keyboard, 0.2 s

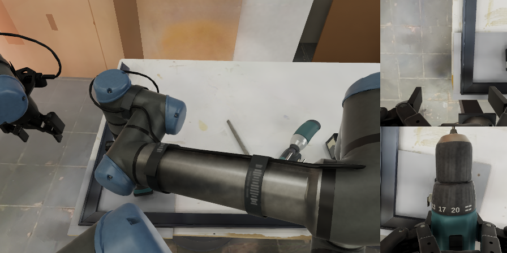R -161 679 384, 0 100 0, 99 0 15, 51. L -401 588 393, 1 100 0, 100 -1 -2, 87. Camera 867, 0 80 60, 100 0 0

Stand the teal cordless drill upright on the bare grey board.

R> f5 x40
